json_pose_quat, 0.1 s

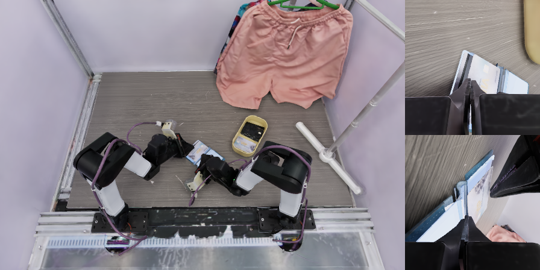R 253 -2 16, 58 61 -53, 35 40 85, 0. L 301 48 29, 68 -62 -39, -34 -73 59, 0. Camera -175 -11 949, 50 1 -87, -1 -100 -2
{"right": {"position": [0.253, -0.002, 0.016], "rotation": [0.184, 0.317, 0.815, 0.449], "gripper": 0.000}, "left": {"position": [0.301, 0.048, 0.029], "rotation": [0.365, 0.832, -0.020, 0.417], "gripper": 0.000}}

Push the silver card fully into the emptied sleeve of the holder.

{"right": {"position": [0.254, 0.004, 0.016], "rotation": [0.176, 0.312, 0.817, 0.452]}, "left": {"position": [0.294, 0.052, 0.017], "rotation": [0.356, 0.845, -0.022, 0.399]}}
